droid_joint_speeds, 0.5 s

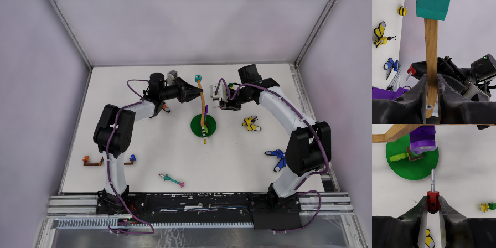R joints 17 99 82 -45 -35 -68, 371 -117 162, 20 67 -72, 97 -1 25, 15. L joints -21 119 73 33 48 -92, 430 -19 190, 34 -93 -14, 24 -6 97, 12. Camera -150 17 968, 48 2 -88, -1 -100 -3

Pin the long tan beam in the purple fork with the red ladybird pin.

[0.00, 0.00, 0.00, 0.01, -0.01, 0.00, 1.00, 0.00, 0.08, -0.03, 0.13, 0.00, -0.01, 1.00]
